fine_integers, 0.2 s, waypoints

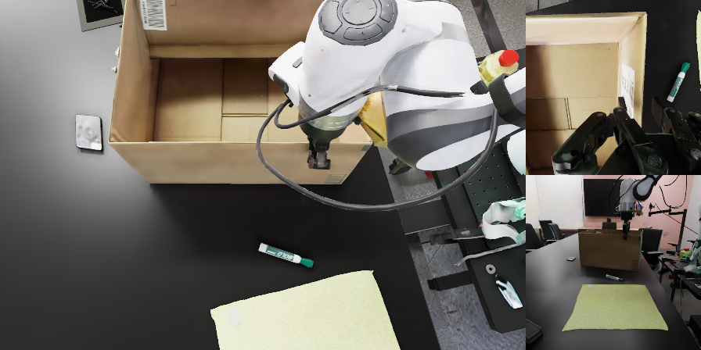R 503 -60 242, -1 0 -100, 20 98 -1, 37. Camera 640 160 876, -6 -29 -96, -98 20 0
50282,-5963,24240,-3222,-31189,72,3748

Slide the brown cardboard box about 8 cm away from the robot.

49895,-6312,24330,-2855,-31226,74,29
